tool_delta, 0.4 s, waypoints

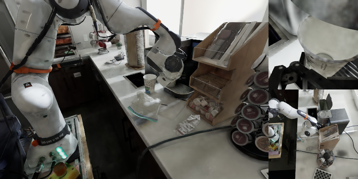R 213 369 775, 21 57 80, 97 0 -25, 88. Camera 464, -4 49 87, 100 9 0

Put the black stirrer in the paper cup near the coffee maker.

R497488435502500498501
